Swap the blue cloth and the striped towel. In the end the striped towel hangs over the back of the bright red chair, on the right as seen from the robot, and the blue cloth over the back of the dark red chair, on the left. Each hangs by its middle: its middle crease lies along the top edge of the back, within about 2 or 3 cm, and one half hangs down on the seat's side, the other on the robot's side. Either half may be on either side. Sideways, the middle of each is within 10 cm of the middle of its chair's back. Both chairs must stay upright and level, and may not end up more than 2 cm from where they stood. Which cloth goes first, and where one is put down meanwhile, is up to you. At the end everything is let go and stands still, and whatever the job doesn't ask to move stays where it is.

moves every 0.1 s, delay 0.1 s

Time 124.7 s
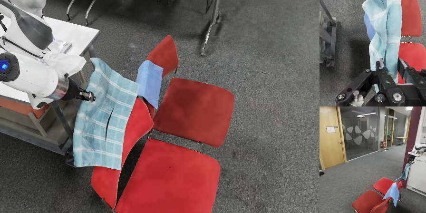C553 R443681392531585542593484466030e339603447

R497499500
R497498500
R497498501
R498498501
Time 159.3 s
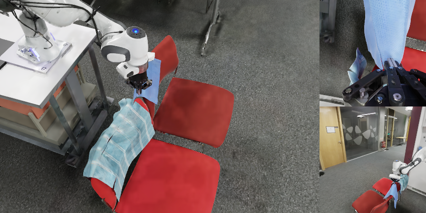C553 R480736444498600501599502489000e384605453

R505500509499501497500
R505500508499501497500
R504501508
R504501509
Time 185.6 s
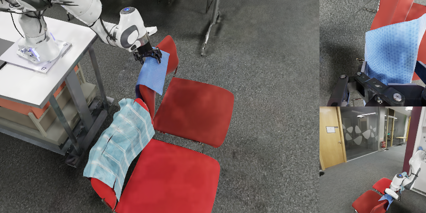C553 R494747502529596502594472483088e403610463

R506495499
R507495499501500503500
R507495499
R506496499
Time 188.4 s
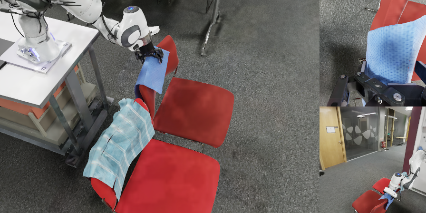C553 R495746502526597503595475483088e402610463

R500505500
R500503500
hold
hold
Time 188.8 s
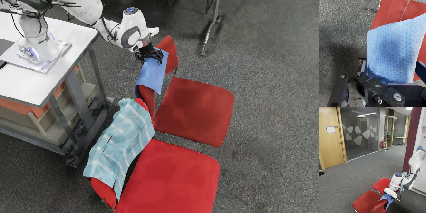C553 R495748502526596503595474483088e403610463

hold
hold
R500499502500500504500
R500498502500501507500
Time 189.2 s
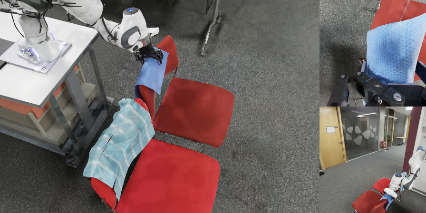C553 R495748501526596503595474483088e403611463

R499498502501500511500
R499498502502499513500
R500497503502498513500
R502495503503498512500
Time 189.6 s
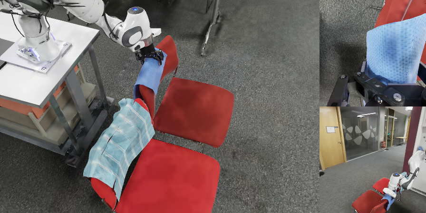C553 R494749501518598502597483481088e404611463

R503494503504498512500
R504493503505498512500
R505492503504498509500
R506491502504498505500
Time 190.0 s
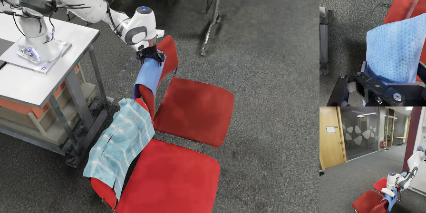C553 R493750501506600502598494481088e405614462

R507491502504498502500
R507490502504498501500
R507490502503498501500
R507490502503498501500
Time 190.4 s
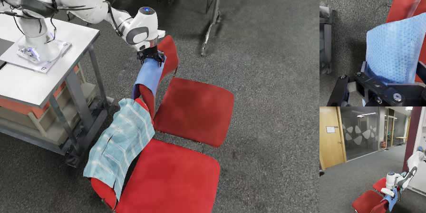C553 R493750501504600503598497482088e405615462

R507490502503499501500
R507490502503498501500
R507488502503498501500
R507486502503498501500
R507485502503499500500
R507483502503499500500
R507481502503499500500
R507479502503498500500
R507479502503498500500
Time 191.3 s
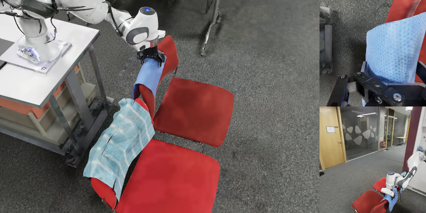C553 R493750501503600504598498481088e405615461

R507480502502498500500
R506482502
R505484502
R505484502
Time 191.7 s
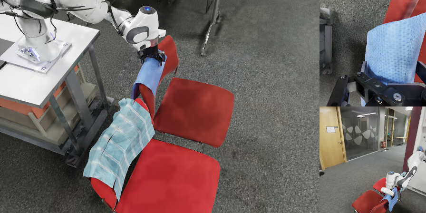C553 R493749502503600504598498481088e405615461

R504484502
R504484502
R504484502
R504483502503497501500
R505481502504496501500
R505480502505494501500
R505480501506494501500
R503481501507494501500
R503482500507494501500
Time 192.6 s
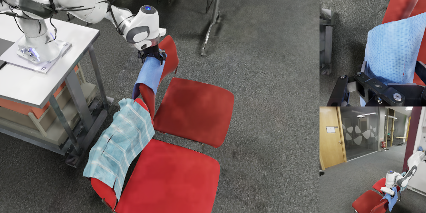C553 R494747502503600507599498484088e404615460

R502484500505495501500
R502485500504495501500
R501485500503496502500
R501485500502497502500
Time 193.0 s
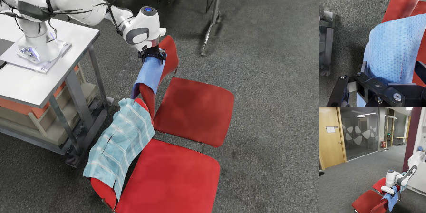C553 R495746502503599511599498486088e403616458

R501485500502497501500
R501485500502497501500
R501485500502497501500
R501485500502497501500
R501486500502497504500
R500487500503497506500
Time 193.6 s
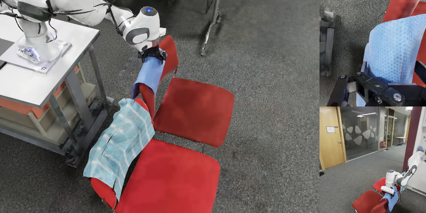C553 R495746502503599511599499486088e403616458

R499487500503497508500
R498489501504497509500
R497490503504497510500
R496492505505497510500
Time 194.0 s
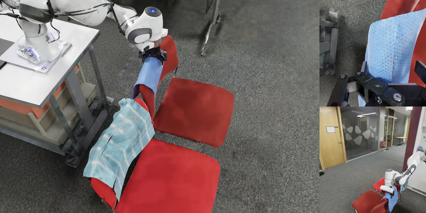C553 R495745501497599512599504486088e403618458

R495492506505496510500
R495491506505496511500
R496491506504496508500
R497490506504497506500
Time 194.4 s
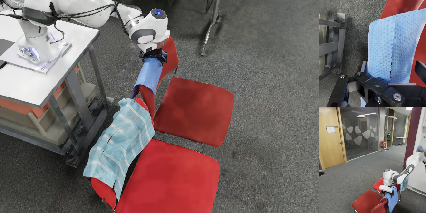C553 R494746501489598514598513486088e405620458

R497489506503497504500
R497489506503497503500
R498489506503496503500
R498489506503496502500
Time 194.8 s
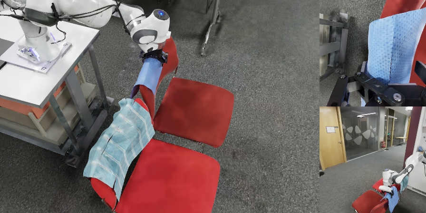C553 R494746501487598514598515486088e406621459

R498489506503497502500
R497492505502498501500
R497495503
R496498501
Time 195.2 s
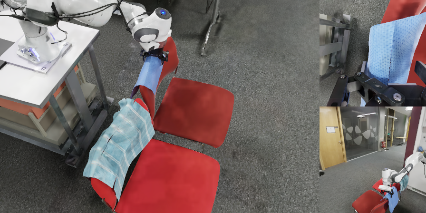C553 R494744502485598516598517489088e406621459

R495499499
R495499498
R495499498
R496500498
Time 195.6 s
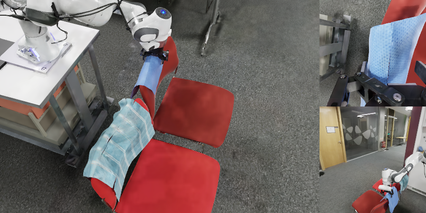C553 R494744503485598517598517489088e406621459

R496500499
R496500500
R497499500
R498499500
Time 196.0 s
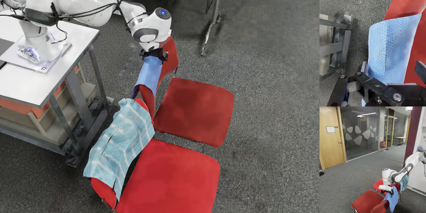C553 R494744502485597517598517489088e406621458

hold
hold
hold
hold
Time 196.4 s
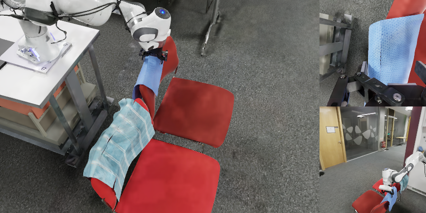C553 R493743502485598516598517490088e405620459

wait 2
R499493499
R498485498
R496472496498502496500
R493462493495502493500
R488459489493503489500
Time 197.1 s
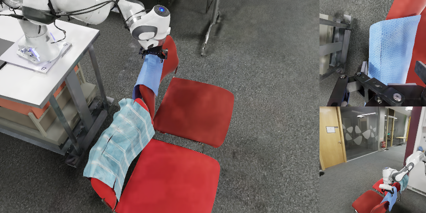C553 R493739502487598516598515490088e403617458

R484461486491504486500
R482473483488503482500
R481485483487502480500
R481495484486501478500
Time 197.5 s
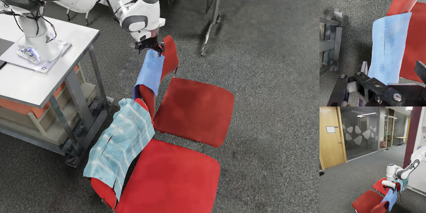C553 R491729498501599510599501487088e394606459

R481499486487501477500
R482502485487501476500
R482502484487500476500
R484501486488500478500
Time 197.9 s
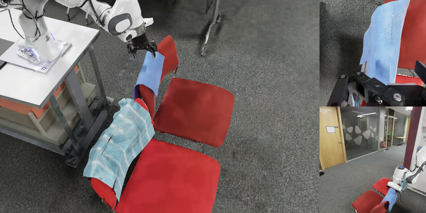C553 R486730493523597498596476488088e387596462

R488499490490500481500
R493497494493500483500e438573412
R501496497498501486500e439580409
R510495498502502485500e443584416
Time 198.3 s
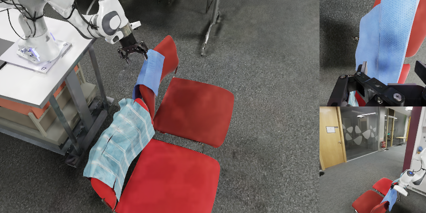C553 R477731489537591483592462496088e380596459

R515496499504502484500
R513499501503502485500
R510500503502501486500e461577457
R509499503501501487500e464571466
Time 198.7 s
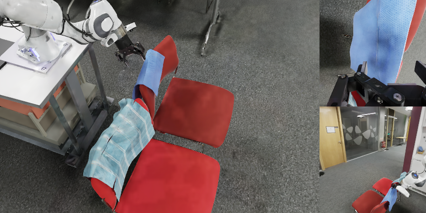C553 R477731486547586482588452497088e367613441

R509497504502502489500
R510496504502502492500
R512495503502501494500
R512494502501501495500
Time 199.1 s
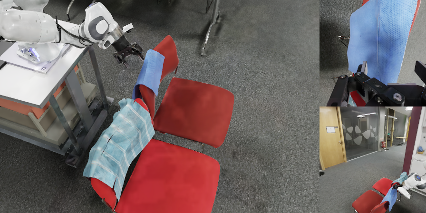C553 R476732486552583482584446496088e360624435

R512494501500500496500
R511495500500500496500
R509497500501501497500
R506499499
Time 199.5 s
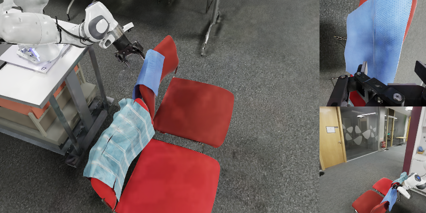C553 R478731487554582482583444497088e359627434

R504500499
R503501499
hold
hold
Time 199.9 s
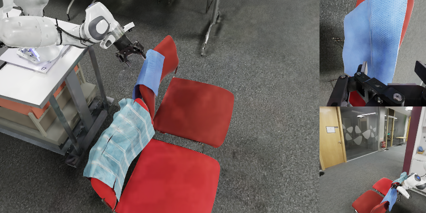C553 R479731487556581482582443495088e358629433

hold
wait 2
R506514499500501504500
R511524499500502507500
R512525500501502507500e517536494
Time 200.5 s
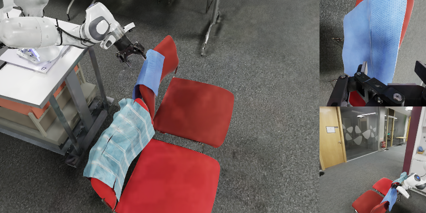C553 R479732486555581482582443494088e359631433

R515527502502502507500e515548493
R514527505503502507500
R511525505505501506500
R510523505504500505500e503547496
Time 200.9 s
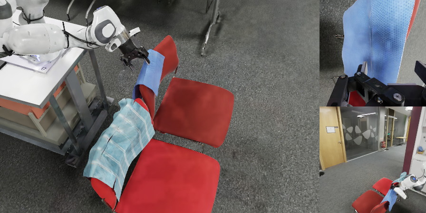C553 R483738484551583479584447493088e363638432

R509519503503500504500e502540497
R509516503503500503500
R507512504503500502500
R507510502
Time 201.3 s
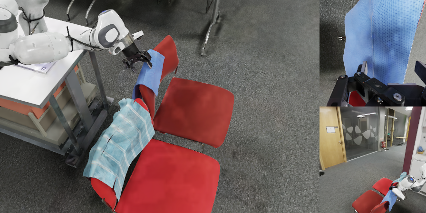C553 R485742484548585480586450492088e364647431

R507509501
R507510500
R508510500
R508509501
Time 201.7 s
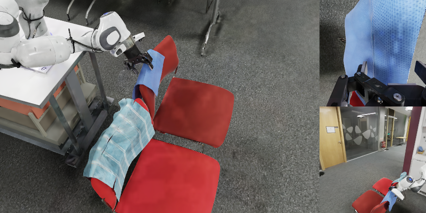C553 R486745484547586481586451491088e365651431

R507507502
R505504502
R504503502
R503502502
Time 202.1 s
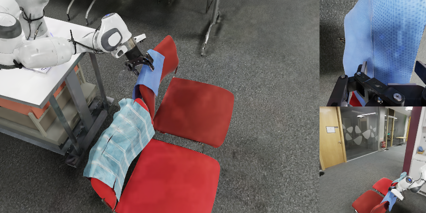C553 R487746484547586481587451491088e366652432

R503501502
R503501502
R503501502
R502501501
hold
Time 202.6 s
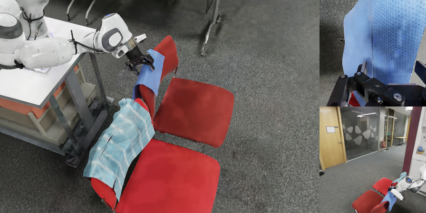C553 R488747484547586481587451491088e366652432

hold
hold
hold
R500498501500500499486
R500497500500500499486
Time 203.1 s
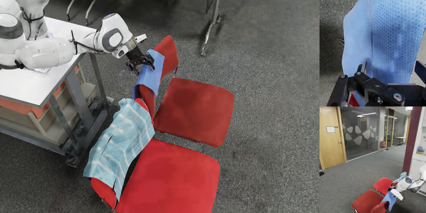C553 R488747484547586481587451491087e367652432

R499497500500500500481
R499496500500500500490
R499496500500500500492
R498497500
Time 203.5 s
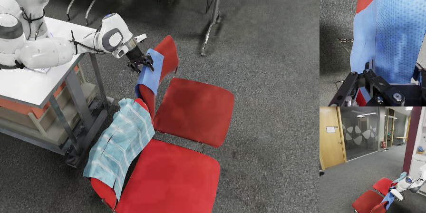C553 R489747485548586481586450492066e367652432

R498497500
R498497500
R498497500
R498497500
R498497500
R498497500
R498498500
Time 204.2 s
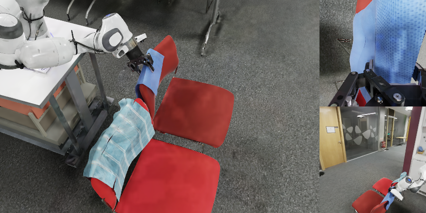C553 R489746485548586481586450492066e367652432

R497499499
R497499499
R497500499
R498500499
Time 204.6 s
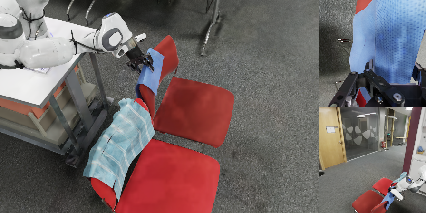C553 R489746485548586482586450492066e366652432

hold
hold
hold
hold
hold
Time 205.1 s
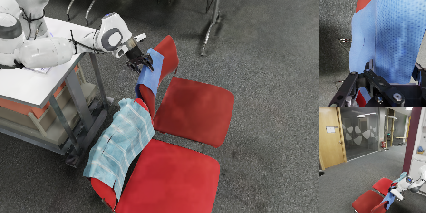C553 R488746484548586481586450492066e366652432

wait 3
R501500500500500498500
R502501500499500496500
R502501500499499494500
R503501499499499492500
R502502499499500493460
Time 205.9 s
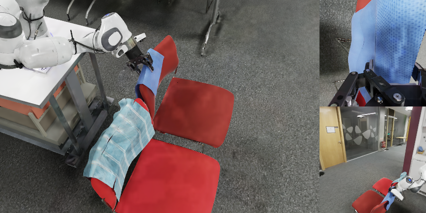C553 R489746485549585481586449493066e366652432

R501502499500501494460e491512499
R501501500501501495460e492511499
R501502501501501496460
R501503500501501496460
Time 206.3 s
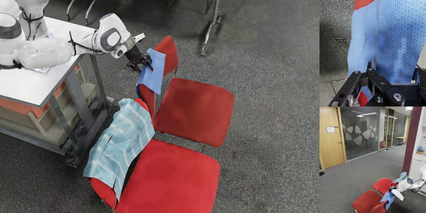C553 R489745484551584480584447494059e365652432

R501503500501501497460
R502503500502501498460
R502503500
R502503500
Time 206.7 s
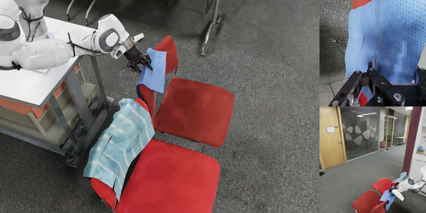C553 R489745484554582481583444494056e364653431

R502504500
R502504500
R502504500
R502504500
R502504500
R502504500
R502504500
R502504500
R502504500
R502504500
R501501500
R501498501502500502490
R501496501
R500493501503500503490
R500491502504499503490
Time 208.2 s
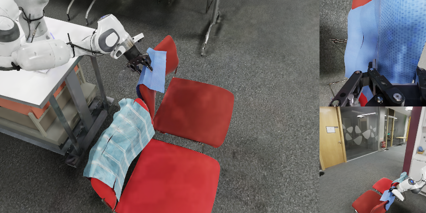C553 R489745484554582481582444493056e363654431

R500489502504499503490
R500487503504499504490
R501486505503498504490
R502486505502498504460
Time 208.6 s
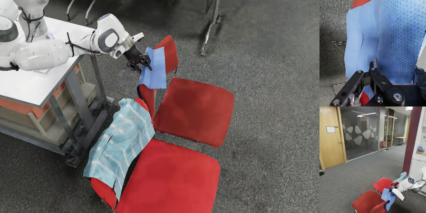C553 R488744485553583483583445490049e362654431

R503488508502497505460
R503489510502497505462
R503489511501497505464
R504489513501497505465
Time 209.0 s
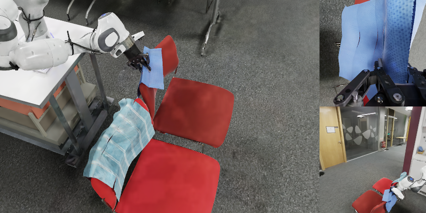C553 R488743485551584485584447489035e362654431

R505488516502497506466
R500500500500500500466
hold
hold
